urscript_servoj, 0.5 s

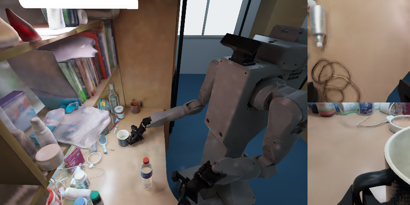R joints 4 -21 -1 82 -15 -4 38, 602 -274 54, 78 56 -27, 56 -82 -9, 9. L joints -14 1 3 -127 -75 46 73, 453 232 168, 57 -2 -82, -55 -76 -36, 89. Torso joints -240. Base. Camera 669 500 943, -25 -79 -56, -95 31 0
servoj([0.0698, -0.3629, -0.0091, 1.4362, -0.2660, -0.0752, 0.6617]) # right
rq_move(230) # right
servoj([-0.2524, 0.0097, 0.0482, -2.2223, -1.3004, 0.8026, 1.2798]) # left
rq_move(2) # left
set_torso([-0.240])
set_base([0.000, 0.000, 0.0000])

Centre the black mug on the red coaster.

servoj([0.0855, -0.3721, -0.0308, 1.4789, -0.2824, -0.0946, 0.6727]) # right
rq_move(255) # right
set_base([0.000, 0.000, -0.0005])
